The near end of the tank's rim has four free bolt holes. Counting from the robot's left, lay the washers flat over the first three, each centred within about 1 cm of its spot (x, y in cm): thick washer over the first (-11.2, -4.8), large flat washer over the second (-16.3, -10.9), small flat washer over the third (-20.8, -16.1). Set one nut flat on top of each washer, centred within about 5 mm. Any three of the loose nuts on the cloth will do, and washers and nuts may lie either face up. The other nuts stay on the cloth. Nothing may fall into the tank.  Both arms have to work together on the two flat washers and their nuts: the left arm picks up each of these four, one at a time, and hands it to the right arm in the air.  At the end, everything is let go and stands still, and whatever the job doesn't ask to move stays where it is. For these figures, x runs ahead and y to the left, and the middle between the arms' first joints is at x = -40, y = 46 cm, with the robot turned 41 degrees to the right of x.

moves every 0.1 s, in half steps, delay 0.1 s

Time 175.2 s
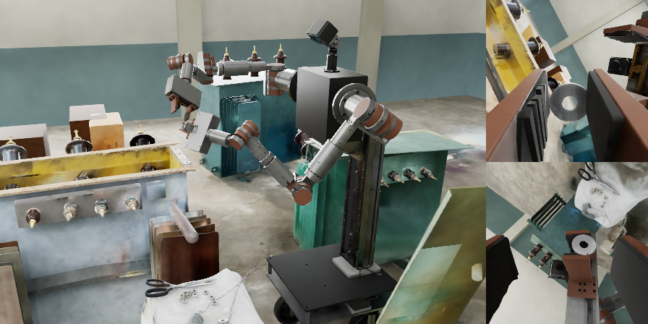C520 R441611691495562422571557541056e457595818 L445619680429501570535414537021e557668633

L490458539505510515500e480478490
L492470527503506510500e485482482
L497486514500504504500
L499496502
hold
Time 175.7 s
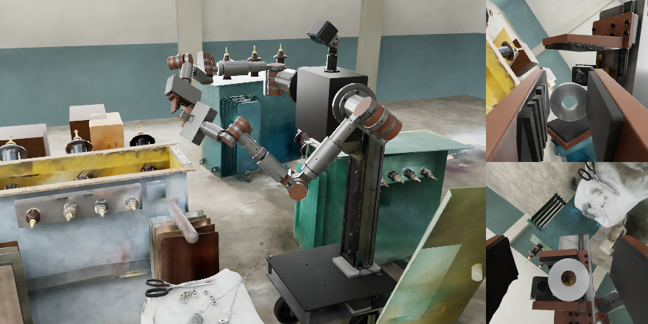C520 R441611691495562422571557541056e457595818 L443608689436489576548417529021e552663633

hold
hold
L500496500
L503492499
L503494499
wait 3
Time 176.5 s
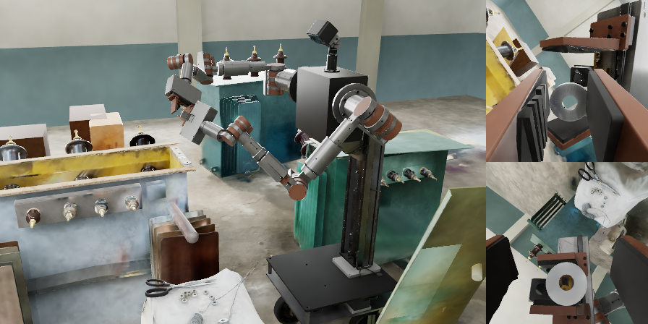C520 R441611691495562422571557541056e457595818 L443608689436489576548417529021e552663632

R500498500500500500495
R500500500500500500495
R500500500500500500491
R500500500500500500491
R500500500500500500491
R500500500500500500491
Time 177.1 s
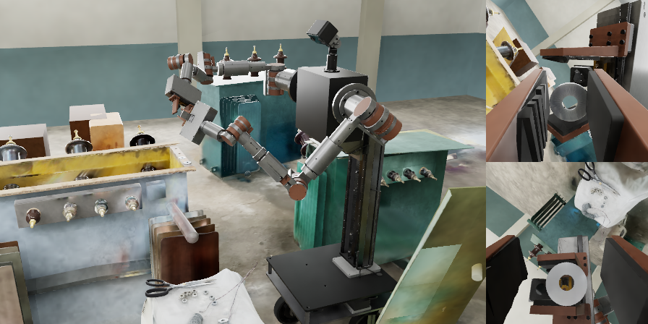C520 R441611691495562422571557541045e457595818 L443608689436489576548417529021e552663632

R500500500500500500491
R500500500500500500491
R500500500500500500491
R500500500500500500491
R500500500500500500491
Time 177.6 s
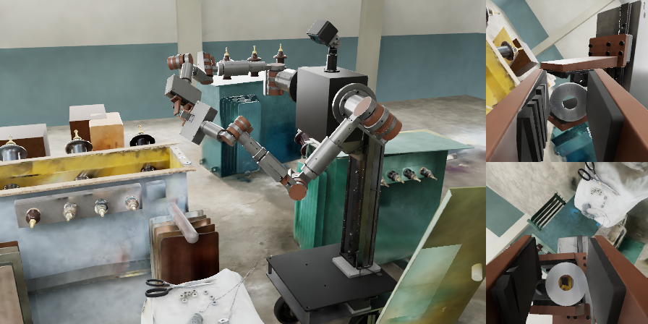C520 R441611691495562422571557541027e457595818 L443608689436489576548417529021e552663632

R500500500500500500491
R500500500500500500491
R500500500500500500491
R500498500500500500495
R500500500500500500495
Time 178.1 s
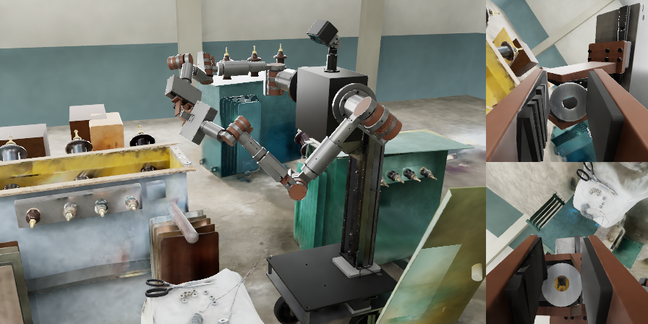C520 R442611691495563422571557541021e457595818 L443608689436489576548417529021e552663632

R500500500500500500495
R500500500500500500506
hold
hold
L500500500500500500535
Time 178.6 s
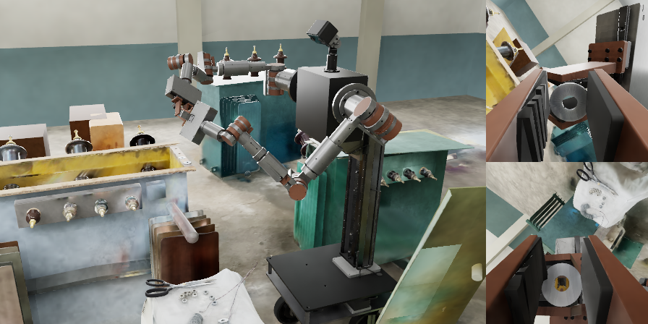C520 R442611691495563422571557541021e457595818 L443608689436489576548417529021e552663632

L500500500500500500535
L500500500500500500516
hold
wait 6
R497508507502498505500e498502506
R492534527511496517500e495506519
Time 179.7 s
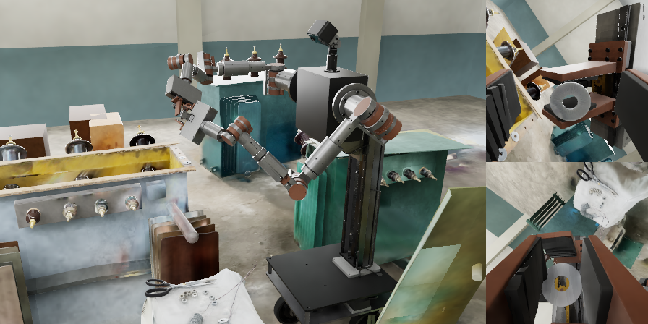C520 R441611691495563422571557541021e457595818 L443608689436489576548417529056e552663632

R484568554520492531500e489510534
R471596583531488543500e487516553
R463614610539486551500e486518565
R459622632545482557500e487520576
R459624651551476564500e489522586
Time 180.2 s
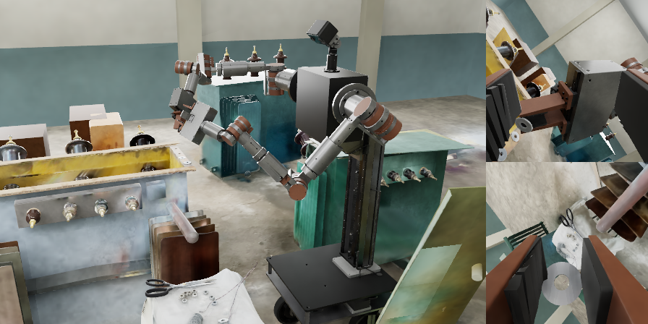C520 R436630707479574436546565560021e455598828 L443608689436489576548417529056e552663632

R463616663553474563500e494520592
R471602669554474561500e499518596
R483582666551472557500e505516596
R495564656548472550500e508514593
R505548641543474544500e512510583
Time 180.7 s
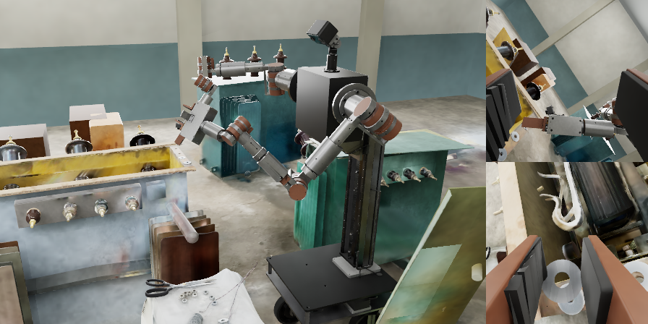C520 R428660754443575466489534593021e454603854 L443608689436489576548417529056e552663632

R514532616535476537500e513508573
R518520590526480527500e514506559
R515512568521486518500e511502545
R511506538511492511500e506502524
R506502513503498503500e503500510
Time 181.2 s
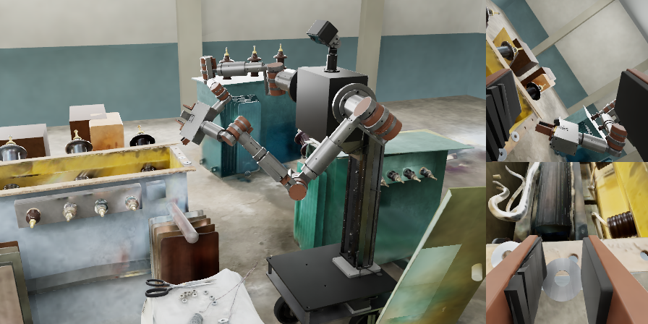C520 R431666779429565473466502594021e457605870 L443608689436489576548417529056e552663632

R500502504
hold
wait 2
L495510496497498501500e501500498
L481538482487496500500e501500492
L467578462475492497500e502498484
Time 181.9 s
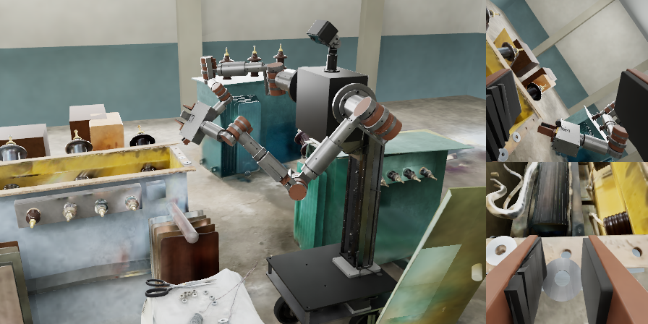C520 R431666780429565474466501594021e457605871 L442609688435491576548418531056e552663631

L457614439463488497500e507500477
L455646415451486494500e507500469
L460672391443488492500e510500463
L472694370436492489500e512498457
L488706348432494483500e512496455
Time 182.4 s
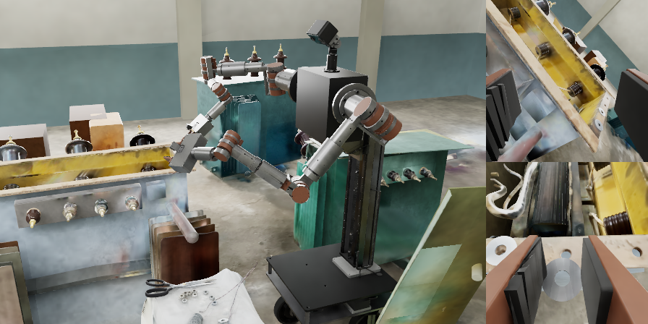C520 R431666780429565474466501594021e457605871 L432647667429525566541439568056e553662624

L513702334433500479500e515496454
L540704319433506475500e516494452
L566692311437510470500e517494453
L591676314442514466500e517494453
L607652322449516464500e519492456
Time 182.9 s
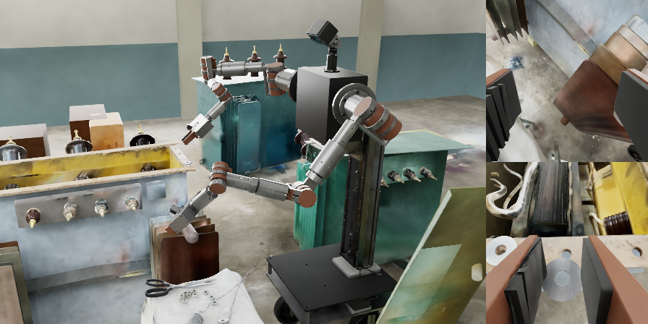C520 R431666780429565474466501594021e457605871 L442701620444574537538483591056e557661612

L618630337456520464500e517492459
L620606357466520466500e515492465
L614582378474516467500e514492469
L598558402480514473500e512492474
L575536432486512480500e509496482
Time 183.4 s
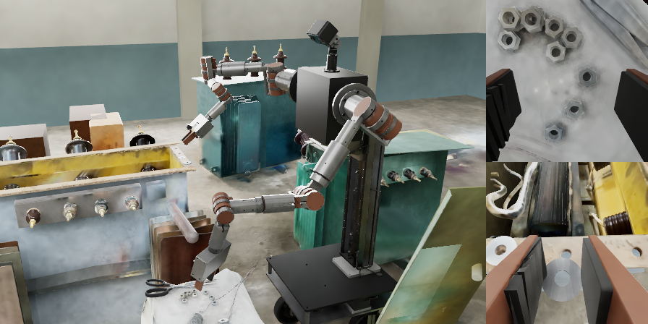C520 R431666780429565474466501594021e457605871 L470729584473595516550500586056e561659603

L544520461494506487500e504496489
L514508486e501498496
L503502497
hold
hold
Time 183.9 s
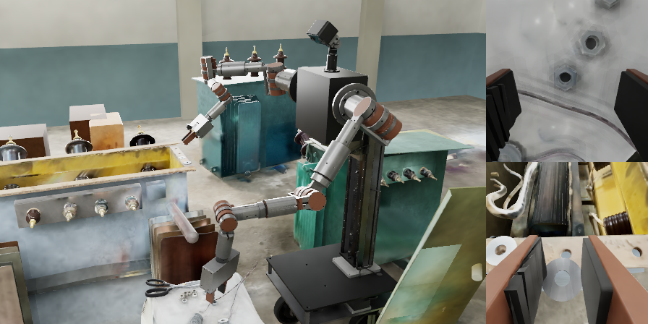C520 R431666780429565474466501594021e457605871 L481734575484598511555499584056e562658601

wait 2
R493506495 L495504502504500508495
R483510494 L490508505508500514495
R483512494 L493512506510500514491
R485512494 L493510506508500512491
R491508497e498488495 L497508503506500507491
R493508497e498484495 L497506501504500508491
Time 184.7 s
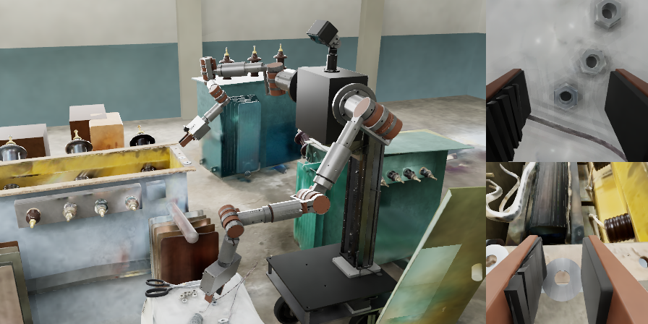C520 R428669779428565474467501594021e457606871 L478736576474595518555500583042e566661600

R489506496 L497508501505500508491
R489508496 L501510503507500509494
R489506496 L499508502505500508500
R491506497 L500510500504500506500
R493506497 L498506499504500506500
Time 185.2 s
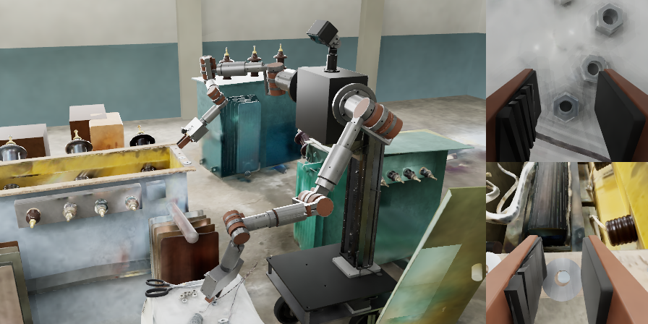C520 R425670778428565474467501594021e457604869 L478738577466591522556500583032e568663600

R493506497e498488495 L500506500504500506500
R494504500e498484495 L499506502502500505500
R496502499
R498506499 L502502501501500503500
R498508499 L500502500
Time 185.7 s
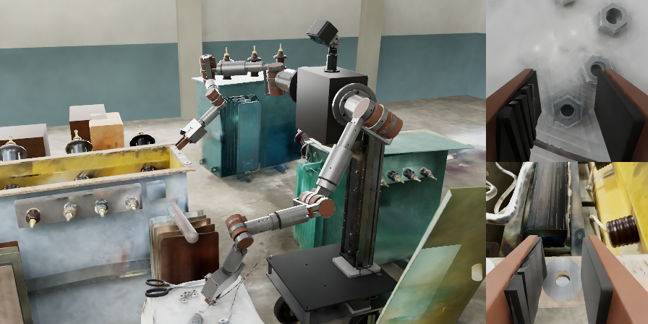C520 R424672778428565474466500594021e456603869 L477739576463590524556500583031e569664600

R500506500 L500502500502500501500
R500506500 L499502502
R498504499 L500502500503500503500
R498504499e498488495
R498504499e498486493 L500502500
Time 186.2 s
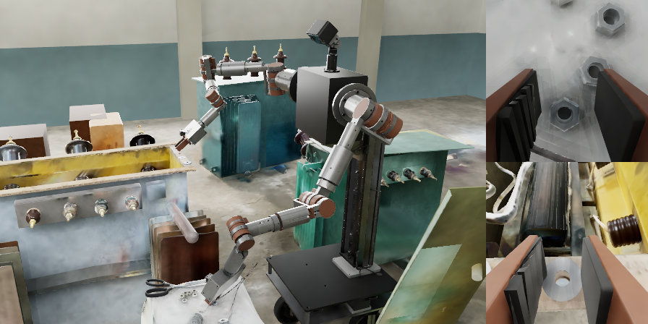C520 R423673778428565474466500594021e456604868 L477740577462589526556500583031e570664600

R498502499
R500504500 L500502500501502503500
R500506500
R498506499 L500502500501500503500
R498506499
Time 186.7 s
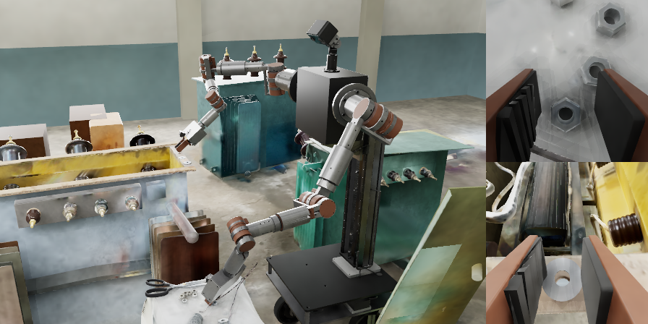C520 R423674778428565474466500594021e456602867 L477740577461588527556500583031e570664600

R500504500 L500504500501500503500
R500502500e498488495
Re498488495
hold
hold
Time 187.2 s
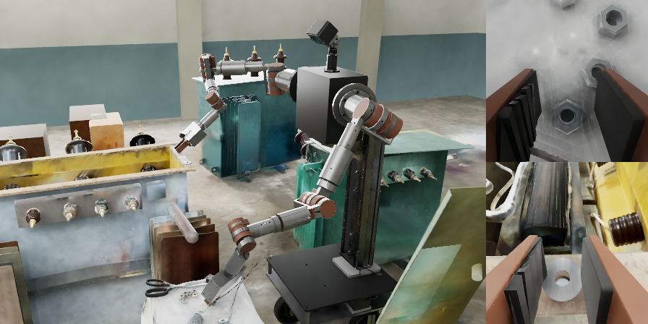C520 R423675777428565474466500594021e456601867 L477740577459587527556500583031e570665600

hold
hold
R502500501 L503500497
R505500504 L508500495
R503500503500500500517 L506500496500500500495
R502500501500500500517 L501500498500500500495
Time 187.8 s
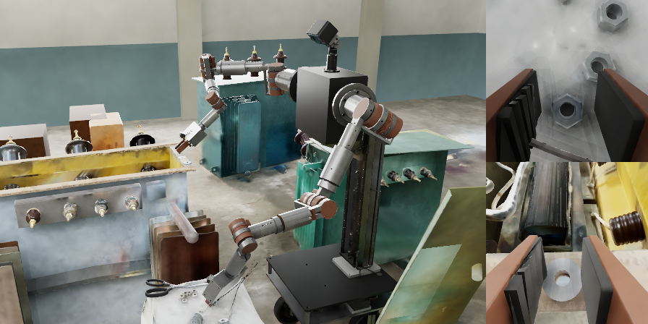C520 R423676777429565474466501594026e456601867 L478740576459587527556500583030e571665600

R500500500500500500506 L500500500502500501491
L500500500500500500491
L500500500500500500491
L500500500500500500491
L500500500500500500491
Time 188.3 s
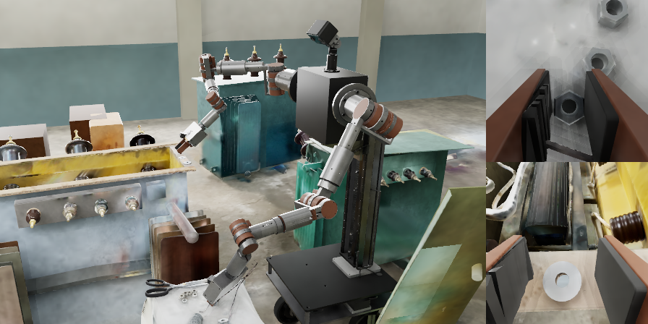C520 R424676777429565474466501594038e456601867 L478740576459587527556500583018e571665600

L500500500500500500495
L500500500500500500495
R501494498500500500518 L499488502500500500495
R501486496500500500518 L499474504500500500506
R502476488498500499505 L497458509504500501500
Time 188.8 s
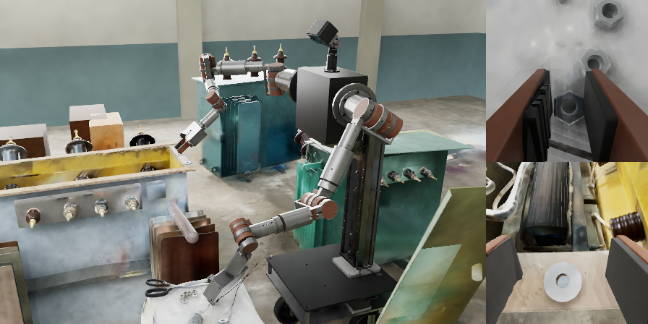C520 R424675777429565474466501594053e456601866 L478739576459587528556500583018e572665600

R503470480497500497500 L494448515507498503500
R506460466490506488500e496470482 L490436526513496505500
R509454454482512479500e497468480 L489428536519494505500
R507450447481512476500 L487426542521494506500
R510452444480512473500 L484426543521494508500
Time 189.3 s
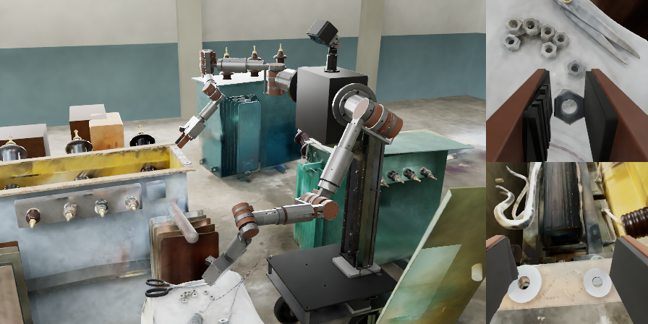C520 R426666770435571472473512595056e455595863 L476723583456582536553492584018e572666601

R512452440478514473500 L483428545521494508500
R510452438477514475500 L484430548521494506500
R510452438477512475500 L484432549523496507500
R513452437478512473500 L483432551522496508500
R514452435478514473500 L483432551521494508500
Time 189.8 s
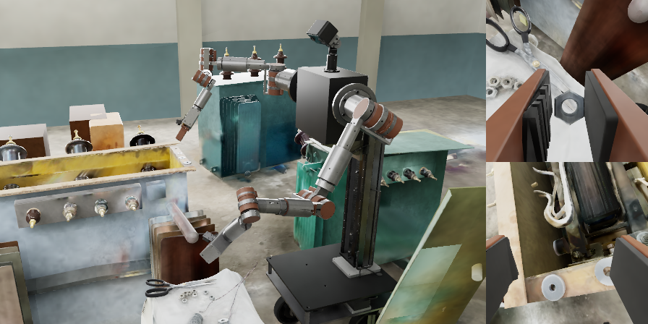C520 R429654754451579464491536593056e454593857 L472704596449570550550477584018e570667605

R514452433478514473500 L482432553521494506500
R513454432478512473500 L482434555521494506500
R513454432478512473500 L482434555521494508500
R514454433478514473500 L483436556523496507500
R515454431479514471500 L483436556523496507500
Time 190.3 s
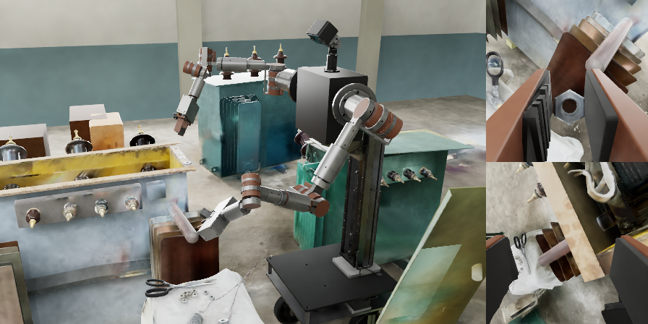C520 R432641736466582453514554583056e454593847 L467686610442556559547463580018e567669614

R515454431479512471500 L481436557521494508500
R513454432480512473500 L481438557521494506500
R513454430480514473500 L482436559521494506500
R516454429478514473500 L482436559521496508500
R516454429478512473500 L482438559522496508500
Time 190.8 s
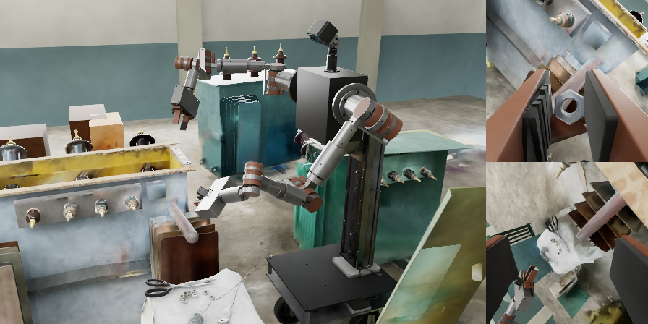C520 R436629718480578441539562568056e454593835 L463669625436540566545450574018e562670625

R516454429478512473500 L482438559523494507500
R516456429480512473500 L483440558521494506500
R516454427478512473500 L482438559521496506500
R515460437481512476500 L484446554519496505500
R513466447484510479500 L487454546515496506500e505506527
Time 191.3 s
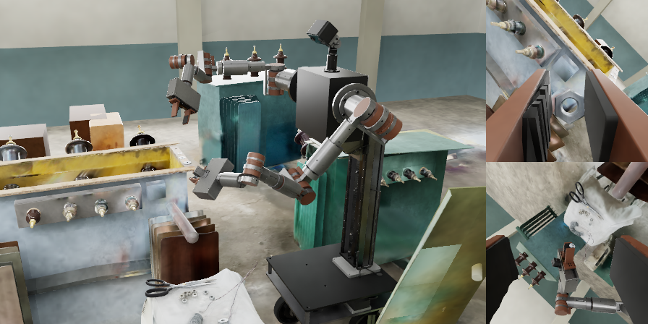C520 R439617700490569428560561551056e456595824 L458654639431524569545439566018e559669638

R508474460488506485500 L491468535511498504500e512510509
R507482470492504488500 L495480526507498503500
R504492484496502494500 L496490511
R501498496 L499496504e504502495
Le503502491
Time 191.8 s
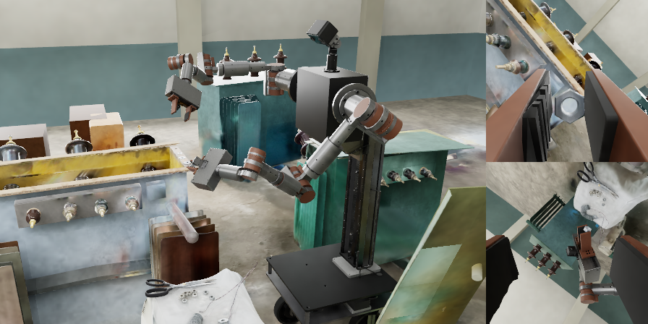C520 R441611691494563423571557541056e457596818 L455646647428514568545435561018e559670643

hold
hold
hold
L498490512504500500500
L493480523508498501500
L488464538513498505500
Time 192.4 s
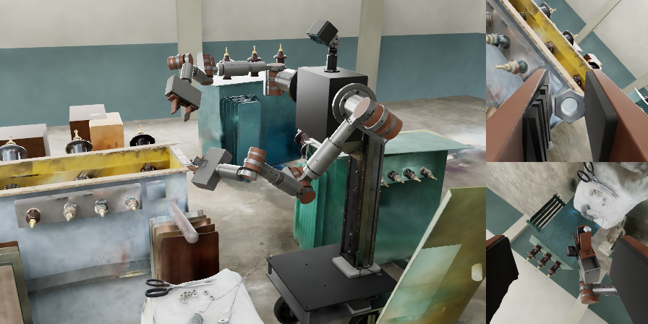C520 R441611691494563423571557541056e457596818 L455645648428513568544433560018e560671644

L486452548517496506500e511510517
L483442562523494507500e515512523
L484440573524496505500
L480432578526496505500
L478426577527494508500e505496555
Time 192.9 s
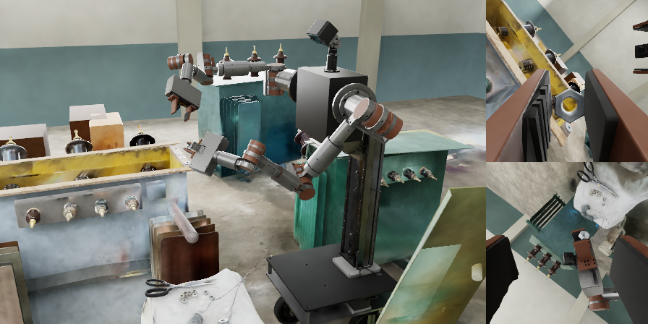C520 R441611691494563423571557541056e457596818 L450630663424497565545425548018e561671653

L480428578527494508500e511502545
L481436578525496507500
L483440568523496507500
L487450559519496505500e509512493
L490464543513498505500e505510487
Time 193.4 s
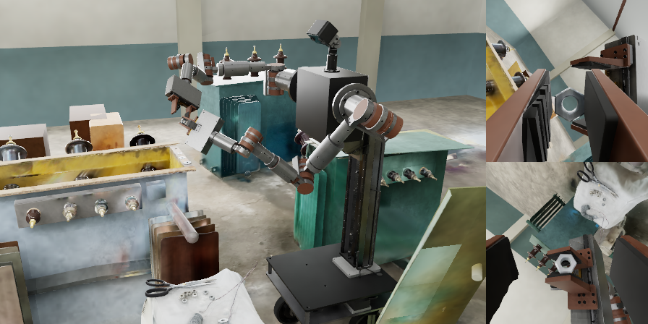C520 R441611691494563423571557541056e457596818 L444611681421476557548419532018e562671664

L494476534507500503500
L498488516
L500496506e501504492
Le500506487
hold
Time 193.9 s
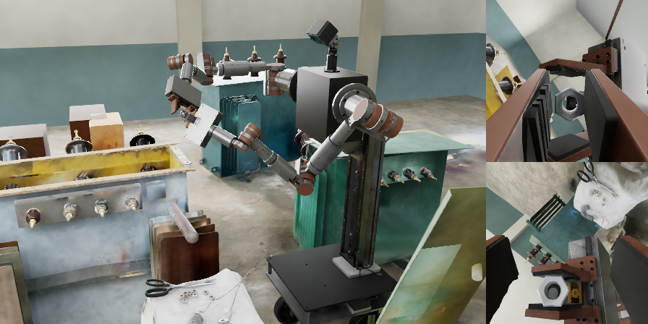C520 R441611691494563423571557541056e457596818 L443606687421471555549418528018e563672663

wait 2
L500502500
L501502503
L501502503e505512463
L500504504e506516451
L502508505
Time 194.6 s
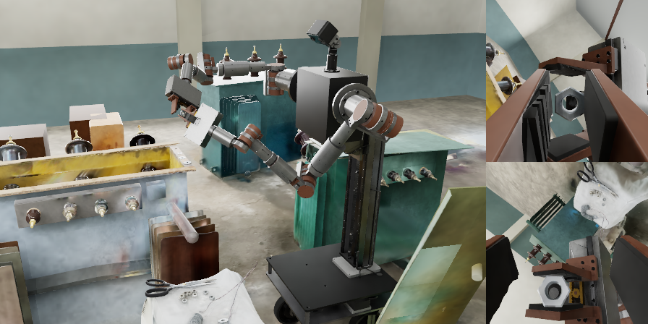C520 R441611691494563423571557541056e457596818 L443607687421471555549418528018e563673659

L500504504
Le501506475
Le502506473
hold
hold
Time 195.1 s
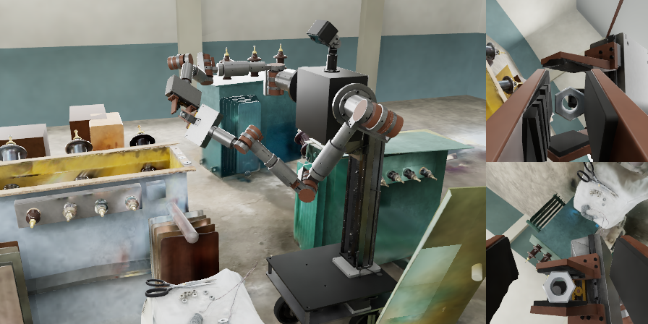C520 R441611691494563423571557541056e457596818 L443607688421471555549418528018e563674653

hold
hold
hold
hold
hold
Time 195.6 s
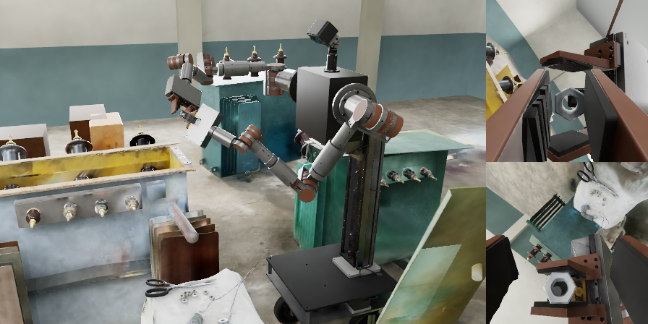C520 R441611691494563423571557541056e457596818 L443607688421471555549418528018e563674653

hold
R500500500500500500495
R500500500500500500495
R500500500500500500491
R500500500500500500491
R500500500500500500491
R500500500500500500491
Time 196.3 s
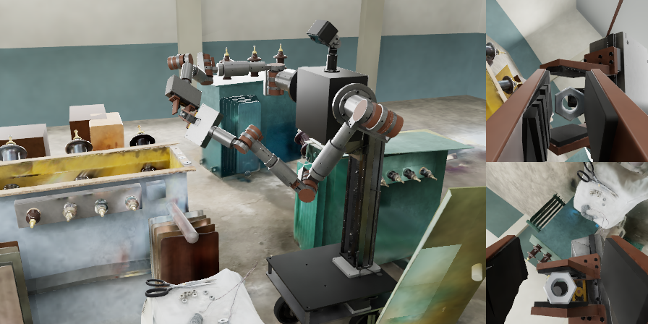C520 R441611691494563423571557541043e457596818 L443607688421471555549418528018e563674653

R500500500500500500491
R500500500500500500491
R500500500500500500491
R500500500500500500491
R500500500500500500491
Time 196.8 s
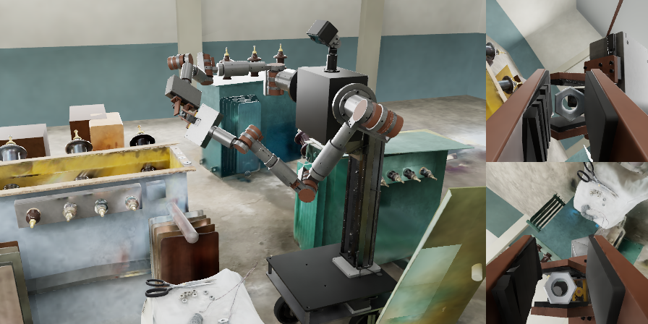C520 R441611691494563423571557541025e457596818 L443607688421471555549418528018e563674653

R500500500500500500491
R500500500500500500491
R500500500500500500491
R500500500500500500495
R500500500500500500495
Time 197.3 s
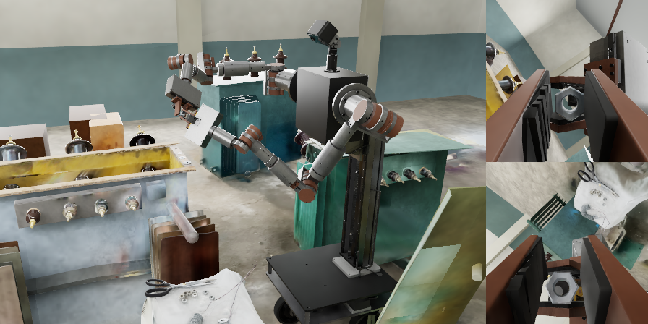C520 R441611691494563422571557541020e457596818 L443607688421471555550418528018e563674653

R500500500500500500495
R500500500500500500506
hold
hold
L500500500500500500538
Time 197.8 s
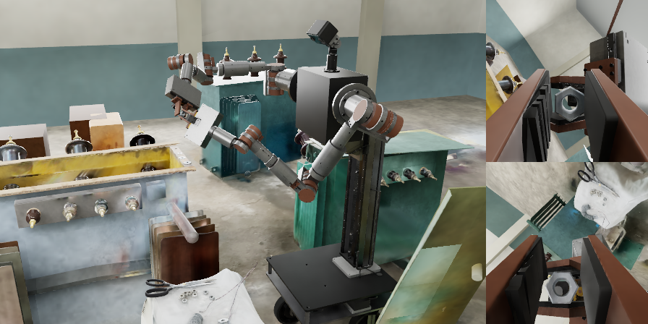C520 R441611691494563422571557541020e457596818 L443607688421471555549418528018e563674653

L500500500500500500538
L500500500500500500519
hold
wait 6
R500512506503500503500e499502504
R500540523513494518500e495506513
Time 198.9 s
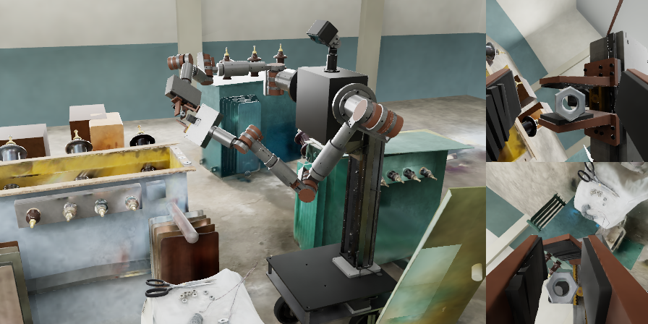C520 R441611691494563422570558541020e457596818 L443607688421471555549418528056e563674653

R496578550526488533500e493512525
R489610575536484546500e490518537
R485626597544478555500e489522547
R481634621552474562500e488526555
R477628637555472565500e490526560
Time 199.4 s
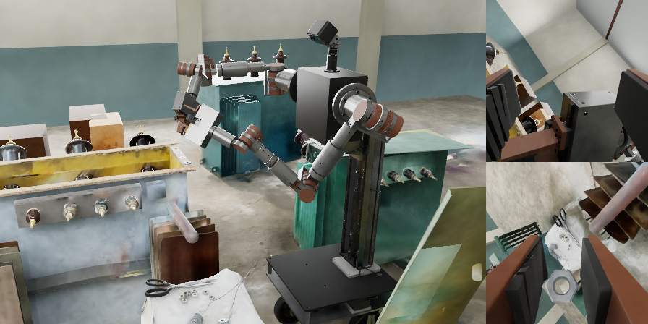C520 R439637710476578443537562569020e455600826 L443607688421471555549418528056e563674653

R477612643553470563500e491524563
R480594644553468563500e495524566
R488574636550468559500e498522563
R495552622543470550500e499520559
R501534605537474544500e501516554
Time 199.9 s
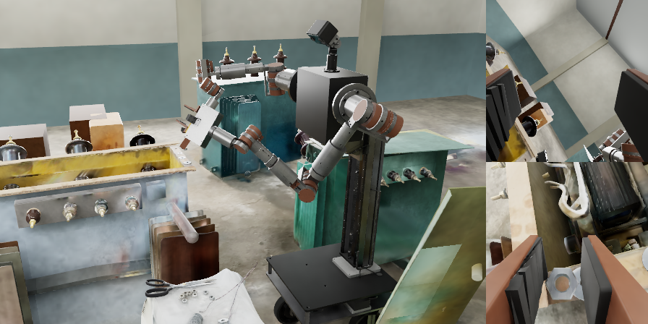C520 R434662746441575469484526595020e453606842 L443607688421471555549418528056e563674653

R507522584530478535500e503512544
R511510557519484524500e503508533
R508506537512492515500e501506520
R503502514505496504500e501502509
hold
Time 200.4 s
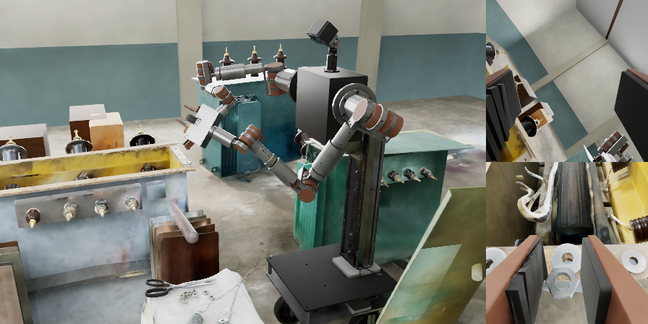C520 R435666763428565474466501594020e454608851 L443607688421471555549418528056e563674653

hold
hold
hold
L493522497493498497500e501502496
L471584487472496490500e499502478
L449664464446494480500e497500452
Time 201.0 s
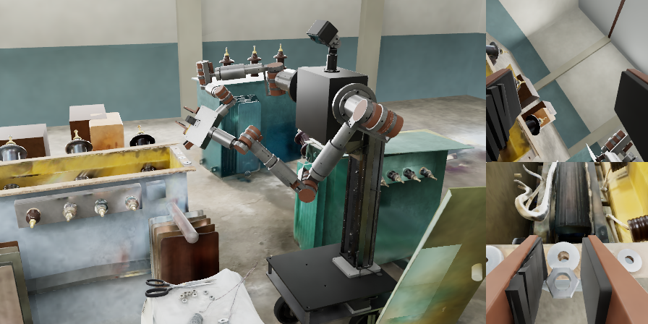C520 R435666764429565474466500594020e454608852 L442612688421476556548418533056e563674651

L444736426424494469500e497498428
L459786374410496460500e496494413
L492808316402500453500e498488403
L506676376445500471500e498492442
L535668349447504465500e500486438
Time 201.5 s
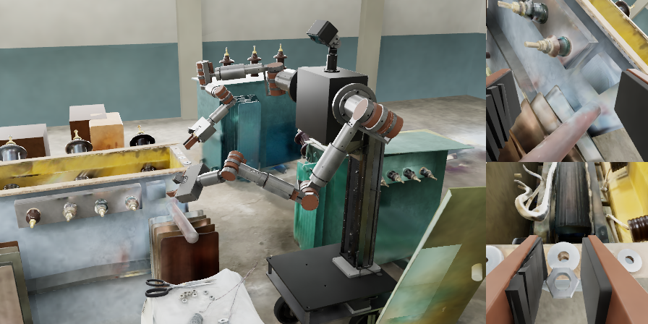C520 R435666764429565474466500594020e454608852 L434678660423542548525451584056e563673633

L584734269423512444500e501478413
L562644333455504462500e503484439
L582608338463506463500e504482444
L639638283450514445500e508476428
L660616271456510441500e511474425
